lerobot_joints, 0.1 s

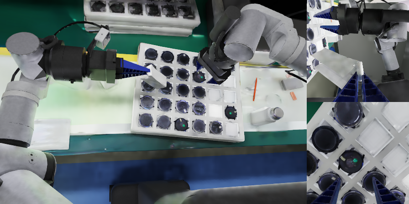R joints -76 -37 67 -83 -69 86 24, 416 -111 102, 10 -13 -99, -78 -62 1, 52. L joints -30 45 -16 -64 138 90 101, 359 129 248, 0 -100 0, 0 0 100, 8. Camera 128 217 739, 28 -20 -94, -5 -98 19
{"right_j1.pos": -76.3, "right_j2.pos": -37.4, "right_j3.pos": 66.9, "right_j4.pos": -82.6, "right_j5.pos": -69.1, "right_j6.pos": 86.3, "right_j7.pos": 23.7, "right_grip.pos": 51, "left_j1.pos": -30.0, "left_j2.pos": 45.1, "left_j3.pos": -15.5, "left_j4.pos": -63.6, "left_j5.pos": 138.4, "left_j6.pos": 90.4, "left_j7.pos": 101.0, "left_grip.pos": 8}

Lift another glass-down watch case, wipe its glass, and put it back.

{"right_j1.pos": -76.8, "right_j2.pos": -37.1, "right_j3.pos": 66.7, "right_j4.pos": -80.8, "right_j5.pos": -69.4, "right_j6.pos": 86.0, "right_j7.pos": 22.2, "right_grip.pos": 51, "left_j1.pos": -30.0, "left_j2.pos": 45.1, "left_j3.pos": -15.5, "left_j4.pos": -63.6, "left_j5.pos": 138.4, "left_j6.pos": 90.4, "left_j7.pos": 101.0, "left_grip.pos": 0}
